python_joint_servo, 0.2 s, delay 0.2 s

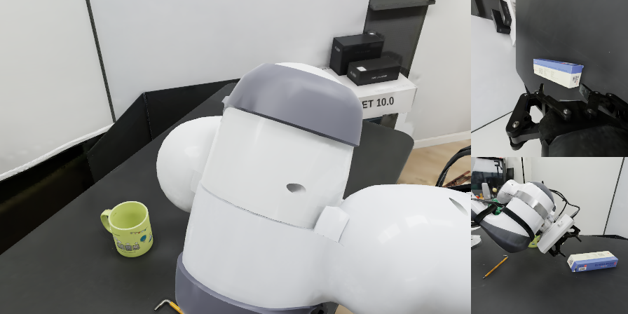R joints 50 61 -67 -139 -33 197 17, 526 -247 96, 33 -65 -68, -31 61 -73, 88. Camera 147 381 751, 42 -66 -63, -85 -53 0
arm.servo_j([0.865, 1.072, -1.166, -2.433, -0.572, 3.442, 0.302])
arm.gripper.move(0.088)

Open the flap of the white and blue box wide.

arm.servo_j([0.898, 1.031, -1.176, -2.462, -0.573, 3.384, 0.316])
